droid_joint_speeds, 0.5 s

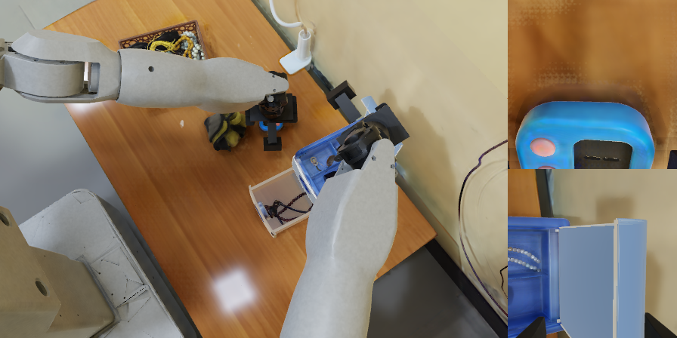R joints -46 -37 57 85 13 -33 45, 731 -117 303, 53 28 -80, 85 -12 52, 49. L joints 43 12 -64 -42 -51 -1 64, 661 110 19, 8 12 -99, -83 55 0, 79. Camera 376 -255 1089, 15 25 -96, 82 -58 -2

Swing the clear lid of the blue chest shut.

[0.36, -0.11, -0.06, 0.36, 0.16, -0.09, -0.39, 0.45, -0.01, 0.00, 0.00, 0.01, 0.00, 0.00, -0.01, 0.10]
